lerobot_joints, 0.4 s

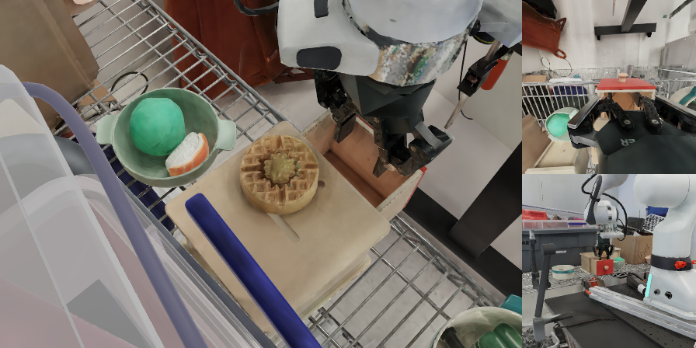R joints -6 39 -4 -107 3 145 -12, 623 -110 87, -2 -1 -100, -1 100 -1, 50. Camera 877 25 569, -29 -34 -89, -74 67 -1
{"j1.pos": -5.7, "j2.pos": 39.3, "j3.pos": -4.4, "j4.pos": -106.7, "j5.pos": 3.1, "j6.pos": 144.9, "j7.pos": -12.1, "grip.pos": 56}

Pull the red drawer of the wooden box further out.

{"j1.pos": -6.1, "j2.pos": 36.2, "j3.pos": -3.9, "j4.pos": -112.5, "j5.pos": 3.5, "j6.pos": 148.8, "j7.pos": -12.8, "grip.pos": 57}
